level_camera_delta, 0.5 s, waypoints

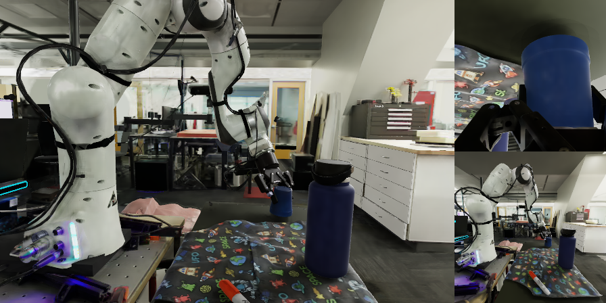R 187 254 821, 32 78 -53, 85 0 52, 65. Camera 318, 0 12 99, 100 -2 0

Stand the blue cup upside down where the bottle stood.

R511513506495497497460
